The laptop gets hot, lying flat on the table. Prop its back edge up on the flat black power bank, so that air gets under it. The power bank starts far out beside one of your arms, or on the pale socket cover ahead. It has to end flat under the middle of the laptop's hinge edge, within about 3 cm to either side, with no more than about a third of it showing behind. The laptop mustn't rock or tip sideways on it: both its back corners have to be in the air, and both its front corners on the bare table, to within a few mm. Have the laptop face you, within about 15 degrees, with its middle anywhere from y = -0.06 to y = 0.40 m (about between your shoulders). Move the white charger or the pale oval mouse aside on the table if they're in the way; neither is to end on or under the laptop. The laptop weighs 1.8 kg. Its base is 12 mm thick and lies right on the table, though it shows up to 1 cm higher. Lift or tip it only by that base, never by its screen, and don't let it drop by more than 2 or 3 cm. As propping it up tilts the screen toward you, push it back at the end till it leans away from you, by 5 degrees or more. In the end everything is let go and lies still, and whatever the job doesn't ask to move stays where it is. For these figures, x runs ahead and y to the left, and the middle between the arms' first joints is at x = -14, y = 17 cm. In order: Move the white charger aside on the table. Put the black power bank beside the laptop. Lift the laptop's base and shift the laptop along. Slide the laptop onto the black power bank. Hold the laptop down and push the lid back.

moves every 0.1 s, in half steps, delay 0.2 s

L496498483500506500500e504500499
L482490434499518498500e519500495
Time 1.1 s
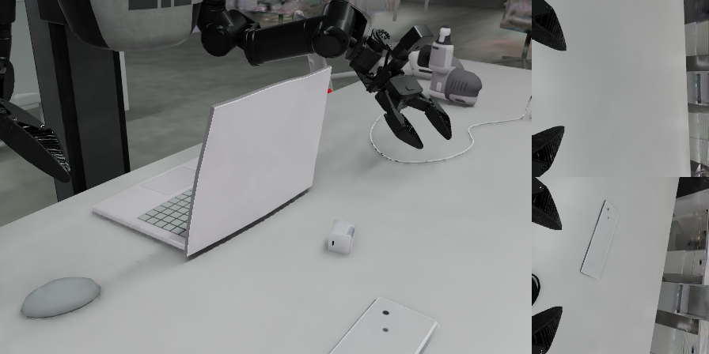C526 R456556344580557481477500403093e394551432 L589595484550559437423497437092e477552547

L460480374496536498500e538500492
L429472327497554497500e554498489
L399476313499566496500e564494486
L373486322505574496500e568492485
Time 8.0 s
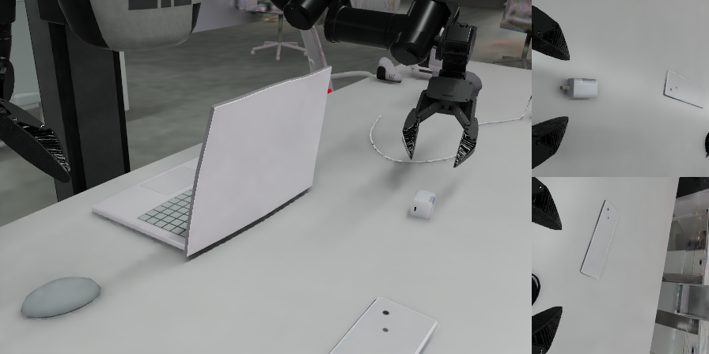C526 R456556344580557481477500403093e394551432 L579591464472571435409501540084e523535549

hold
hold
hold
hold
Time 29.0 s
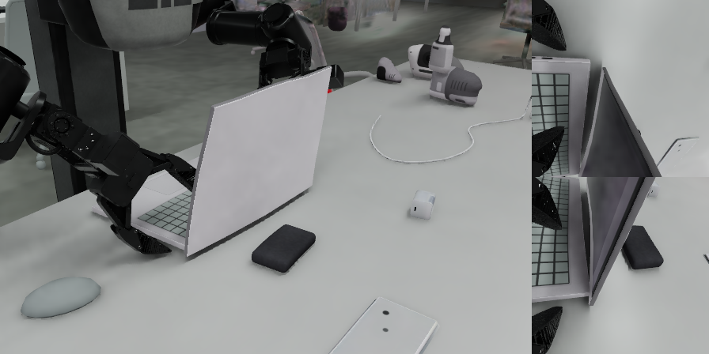C526 R474608423567572520453561437093e362537440 L510607472502572430454439436093e458541571

R506498508 L492504496
R508500509 L491504495
R508500509 L492502494
R508500506e495496494 L493500495e511492517
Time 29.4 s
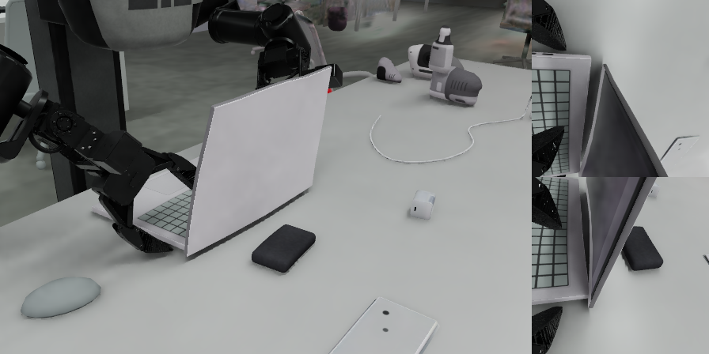C526 R475607424567572521453562437093e362537440 L509607471502572430454439436093e460540574

R505500506e494496492 L492500494e515490518
R500500500 L500500500500500500500
hold
hold
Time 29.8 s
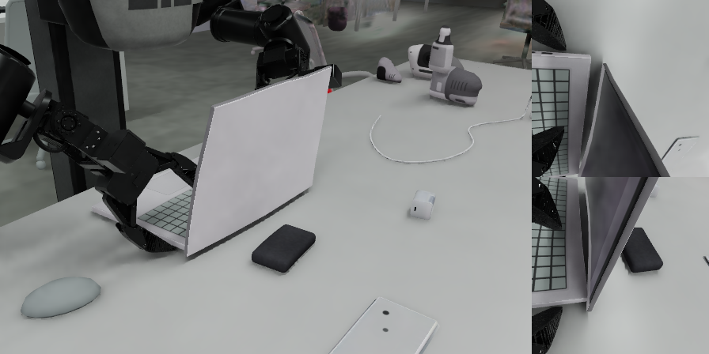C526 R476608424567572520453562437093e362537439 L509607470503572431454439435093e461540576

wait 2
R502498506 L494500499
R505498512 L492498499498502501500
R506496516 L488496495
R508494522 L485494489
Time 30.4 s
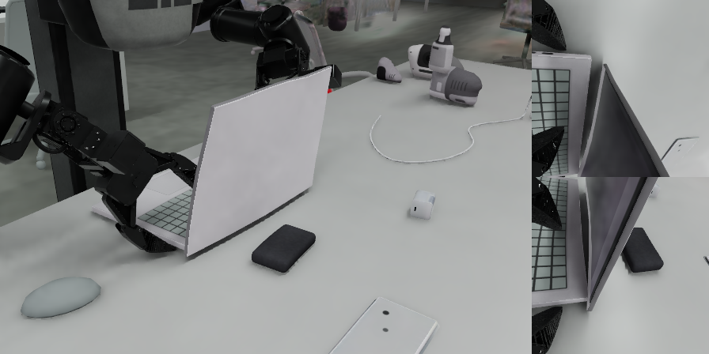C526 R476608424567572520453561436093e362537440 L509607471503572430454439435093e461539576

R510490528 L482490484e507498505
R514486533 L478486480e508496506
R516480538503498497500 L472480476495504504500
R520474543503496495500e497498503 L470476470493504504500
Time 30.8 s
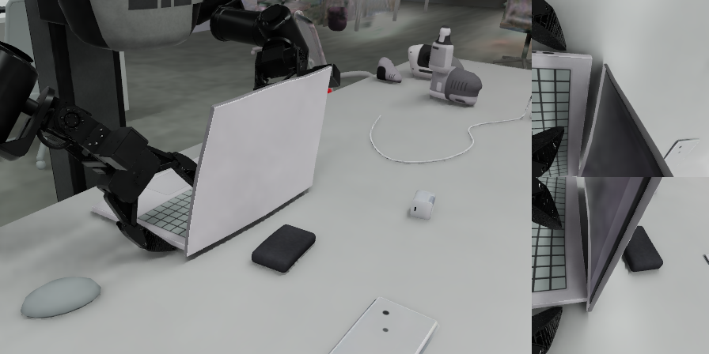C526 R476608424565574517451558435093e362537441 L509608470504574432454442433093e462539577

R521468545505494491500e489492499 L469468469490504501500
R520462546505494488500 L467462467487504500500
R519456544504494483500 L467454470485506497500e494482521
R516452544502494480500 L466450471481506495500e490476529
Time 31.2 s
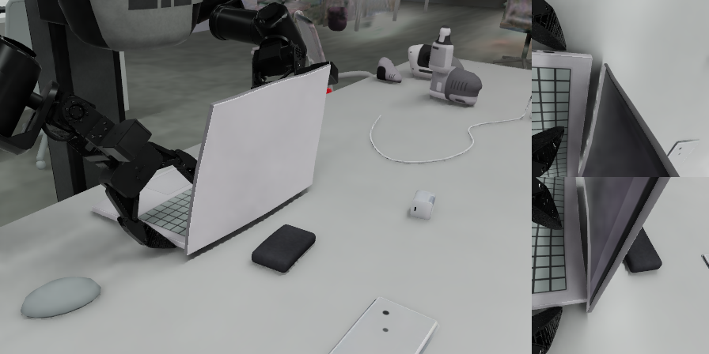C526 R476606425566574514450556434093e360536441 L509607471507574433453443433093e461537578

R512448545501494479500 L463446474479506494500
R510450546500494482500 L461448475479506494500
R512462545504494486500 L463460474484508500500
R515472543508494491500 L465470474488506505500
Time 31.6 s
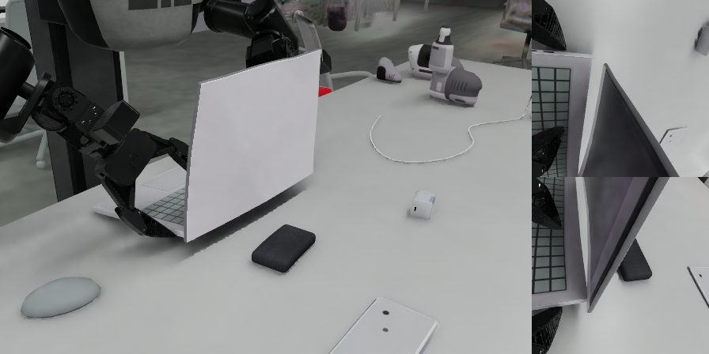C526 R476601425572569509456556430093e356532444 L509601471513568428447444437093e459533583

R515478543509494492500 L467476473489506506500
R516478541509494492500 L469476472489506506500
R516478541509494492500 L469476472489506506500
R516478541509494492500 L469476472489506506500
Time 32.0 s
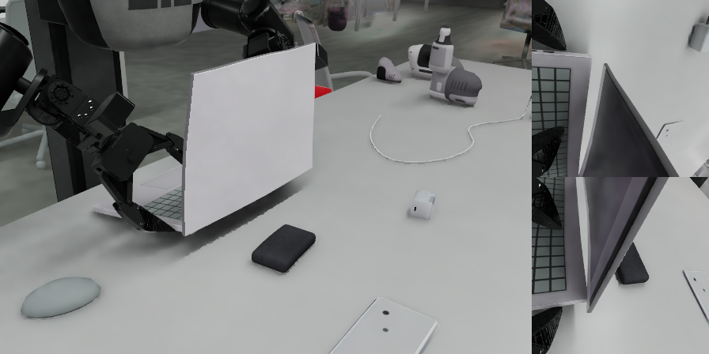C526 R476600425572569509456556430093e355531444 L508600471513568428447444437093e458532584

R516478541509494492500 L469476472489506506500
R516478541509494492500 L469476472489506506500
R522478542509494492500 L470476467491506508500
R526480541511494494500 L472476463491506508500
R532478536512494493500 L478476458489506506500
R538474530511494491500 L486472455488506507500
R541472528509494490500 L486470452488506507500
R543472529509494490500 L486470452487506506500
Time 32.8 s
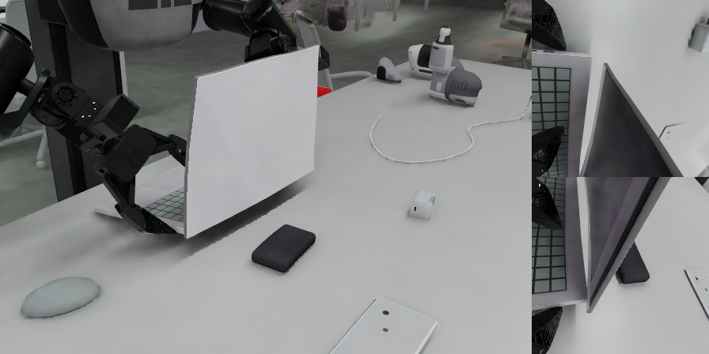C526 R478601424571570509456555429093e357533443 L510601470513569429447445436093e460534582

R543474529511496491500 L486472452487504506500
R541474531511496491500 L486472452488506507500
R541472528509494490500 L483472452488506507500
R543472529511494488500 L486470452485506507500
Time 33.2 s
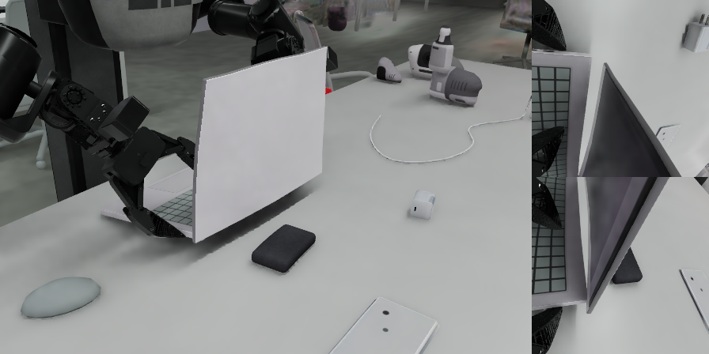C526 R481601422571570509455555429093e360535441 L514601467513570429447445436093e462537579

R541472531512494490500 L484472453486506509500
R541474531511494491500 L483472452488506507500
R543470529509494490500 L485470450487506506500
R543472529509494490500 L485470450487506506500e521512488
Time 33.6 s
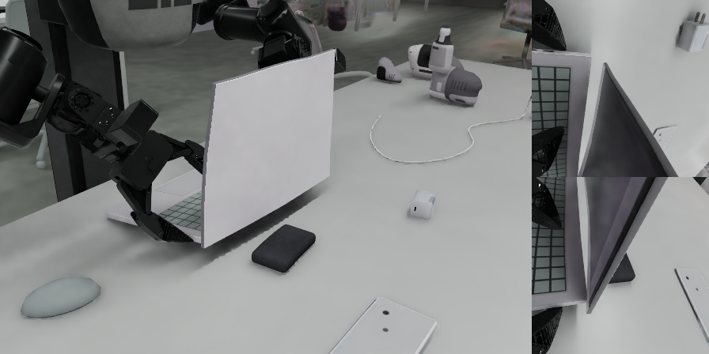C526 R484601419571570509455555430093e363538439 L517601465513569429447445436093e466540577

R541474531511494491500 L482472453488508507500e523512486
R542474532511494491500e519510482 L482472453488508507500
R544472531509494490500e517510483 L483470452488508507500
R540474532509492490500 L482470450487506506500
